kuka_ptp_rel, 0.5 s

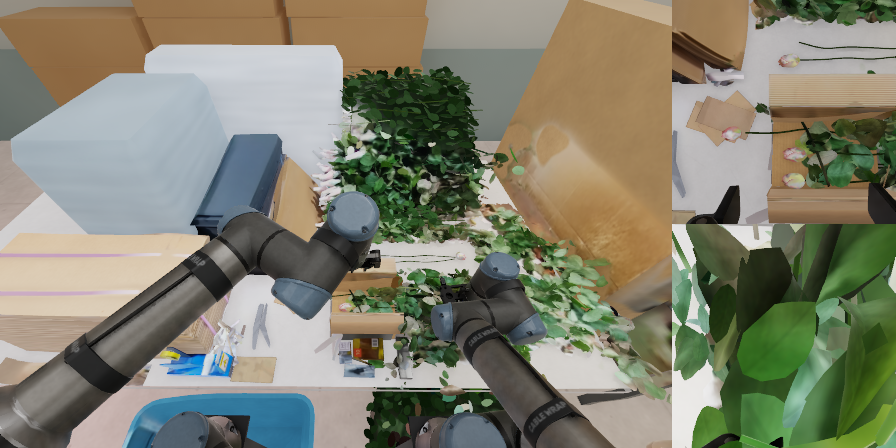R joints -84 -72 -140 -59 90 -84, 313 -404 103, 0 0 -100, 100 0 0, 12. L joints -127 -79 -100 -76 102 -37, 332 -45 374, 34 1 -94, 1 -100 0, 87. Camera -54 -23 947, 68 1 -73, 1 -100 0

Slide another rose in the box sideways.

R: PTP_REL {A1 1.40, A2 3.16, A3 4.81, A4 -7.93, A5 0.00, A6 1.38}
R: GRIP(26.6)
L: GRIP(87.6)
